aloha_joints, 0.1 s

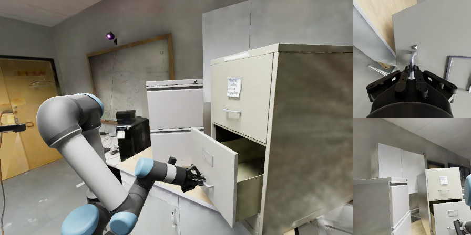R joints -245 -94 152 -208 -67 -103, 390 -285 226, 69 -55 -47, 37 -29 88, 11. Camera -184 -544 678, 81 53 -23, 54 -84 -5
[-4.271, -1.635, 2.655, -3.628, -1.168, -1.799, 0.13]

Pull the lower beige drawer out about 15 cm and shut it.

[-4.241, -1.584, 2.609, -3.638, -1.190, -1.782, 0.00]
